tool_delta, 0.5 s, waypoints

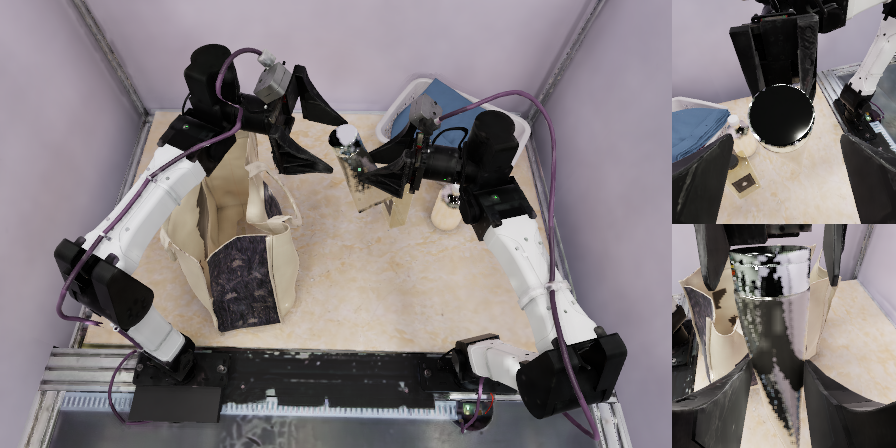R 48 579 433, -98 1 22, 22 2 98, 42. L -12 529 441, 97 0 -25, -25 6 -97, 87. Camera 965, -1 88 48, 100 1 0

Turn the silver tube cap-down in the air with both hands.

R500500500500500500458 L496496528503500496501
